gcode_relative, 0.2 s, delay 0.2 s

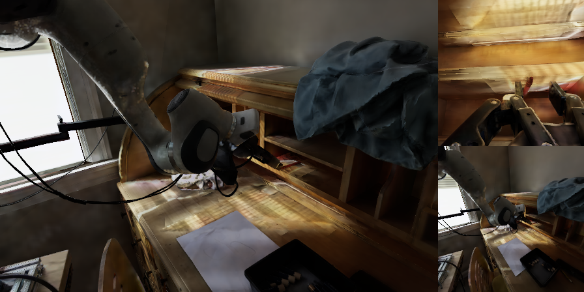R 723 178 188, 76 8 -65, -10 99 0, 32. Camera 369 -392 529, 30 87 -39, 94 -35 -6

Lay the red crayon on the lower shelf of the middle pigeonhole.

G91 G1 X-10.1 Y-1.0 Z5.3 A0.0 B0.0 C0.0 S31.9
